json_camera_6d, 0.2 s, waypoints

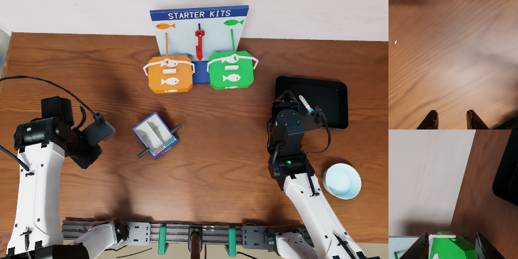R 275 -91 700, 33 -75 58, 24 66 72, 30. L -303 69 709, -1 24 97, 74 65 -16, 20. Camera 874, 0 -25 -97
{"right": {"position": [0.275, -0.091, 0.700], "rotation": [0.914, 0.097, -0.395, 0.239, 0.657, 0.715], "gripper": 0.030}, "left": {"position": [-0.303, 0.069, 0.709], "rotation": [0.668, -0.721, 0.185, 0.744, 0.649, -0.157], "gripper": 0.020}}

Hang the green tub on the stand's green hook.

{"right": {"position": [0.284, -0.087, 0.688], "rotation": [0.909, 0.105, -0.403, 0.247, 0.642, 0.726], "gripper": 0.030}, "left": {"position": [-0.303, 0.070, 0.709], "rotation": [0.674, -0.715, 0.184, 0.739, 0.655, -0.158], "gripper": 0.020}}
